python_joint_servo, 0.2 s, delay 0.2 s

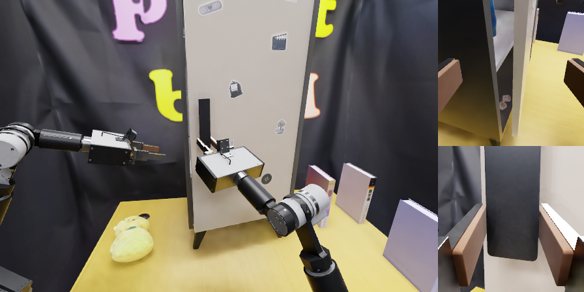R joints 150 -107 -113 -91 4 45 10, 677 37 472, 81 52 26, 54 -84 0, 30. L joints -147 -80 116 -113 -58 78 -3, 670 174 442, 44 -84 -30, -88 -47 0, 65. Torso joints 498. Base. Camera 118 1 655, 94 0 -33, 0 -100 0
right.servo_j([2.611, -1.864, -1.981, -1.589, 0.077, 0.786, 0.180])
right.gripper.move(0.030)
left.servo_j([-2.560, -1.403, 2.024, -1.973, -1.018, 1.359, -0.052])
left.gripper.move(0.065)
torso.move(0.498)
base.move(0.000, 0.000, 0.000)

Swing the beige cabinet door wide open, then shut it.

right.servo_j([2.633, -1.883, -1.994, -1.546, -0.004, 0.782, 0.237])
right.gripper.move(0.019)
left.servo_j([-2.557, -1.417, 2.012, -1.973, -1.011, 1.373, -0.046])
left.gripper.move(0.066)
